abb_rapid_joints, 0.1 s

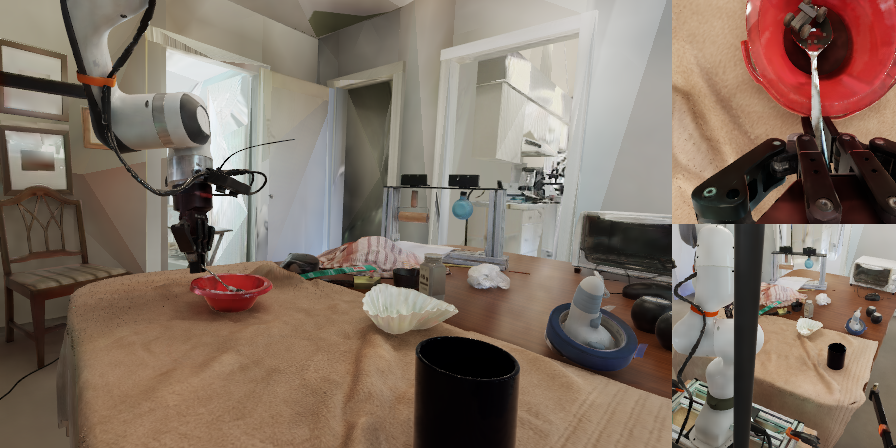R joints 27 24 12 -120 -20 133 -80, 445 316 76, -1 -20 -98, -74 -66 14, 13. Camera 181 -386 239, 67 74 -9, 74 -67 4
MoveAbsJ [26.7,23.8,11.8,-119.8,-20.0,132.6,-79.5], vmax, fine, tool0;
g_MoveTo 13.0;

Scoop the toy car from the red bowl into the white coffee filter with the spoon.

MoveAbsJ [27.1,23.4,11.3,-120.8,-21.5,134.6,-77.1], vmax, fine, tool0;
g_MoveTo 0.3;
